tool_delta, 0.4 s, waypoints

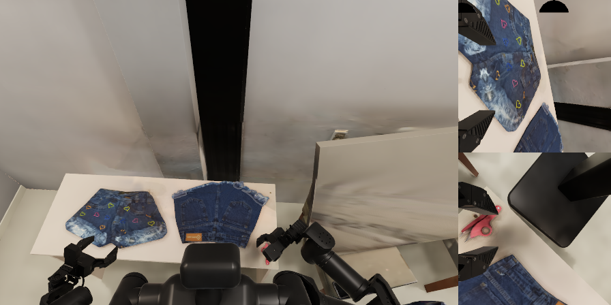R 164 1238 316, -32 95 -7, -63 -16 76, 58. L -505 1181 343, 26 57 77, 94 4 -35, 108. Camera 1304, 1 83 56, 100 -1 0

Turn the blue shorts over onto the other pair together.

R537567511471522542501
